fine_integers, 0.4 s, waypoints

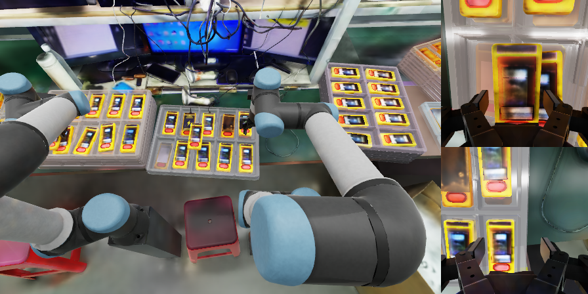R 315 -187 142, 0 0 -100, -9 -100 0, 68. L 338 627 133, 1 23 -97, 2 -97 -23, 68. Camera -171 -40 925, 48 -1 -88, -3 -100 0
31514,-18736,14216,31341,-1394,-18,6811,33849,62694,13306,-29075,-212,-150,6768

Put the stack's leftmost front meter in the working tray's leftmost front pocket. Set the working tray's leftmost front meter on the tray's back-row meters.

31514,-18734,14217,31339,-1394,-15,6804,33735,62718,13128,-29092,-229,-117,5977
